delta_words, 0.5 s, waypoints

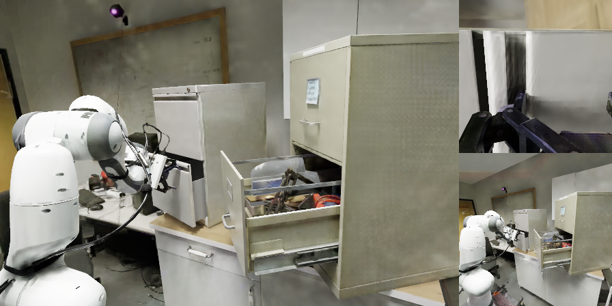R -255 389 1159, 66 47 59, -35 88 -32, 83. Camera 662, -1 24 97, 100 6 0

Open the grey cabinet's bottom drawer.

R left 32 down 31 near 32 tipnear 3 tipleft 2
